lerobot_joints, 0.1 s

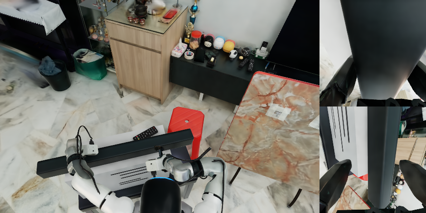R joints -81 -36 68 -39 35 78 14, 286 38 486, 55 41 -72, 70 25 67, 76. L joints -85 79 -121 54 -33 -14 -70, 263 420 427, 5 10 -99, -94 -33 -8, 66. Camera -144 6 1383, 63 4 -77, 8 -100 1
{"right_j1.pos": -81.3, "right_j2.pos": -35.6, "right_j3.pos": 67.6, "right_j4.pos": -38.6, "right_j5.pos": 34.5, "right_j6.pos": 77.9, "right_j7.pos": 13.5, "right_grip.pos": 100, "left_j1.pos": -84.8, "left_j2.pos": 78.7, "left_j3.pos": -121.1, "left_j4.pos": 53.7, "left_j5.pos": -32.9, "left_j6.pos": -14.4, "left_j7.pos": -69.6, "left_grip.pos": 87}

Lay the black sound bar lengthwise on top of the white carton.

{"right_j1.pos": -80.9, "right_j2.pos": -37.0, "right_j3.pos": 67.9, "right_j4.pos": -40.2, "right_j5.pos": 33.6, "right_j6.pos": 76.4, "right_j7.pos": 12.7, "right_grip.pos": 100, "left_j1.pos": -83.1, "left_j2.pos": 77.2, "left_j3.pos": -120.6, "left_j4.pos": 58.0, "left_j5.pos": -34.7, "left_j6.pos": -16.5, "left_j7.pos": -72.1, "left_grip.pos": 34}
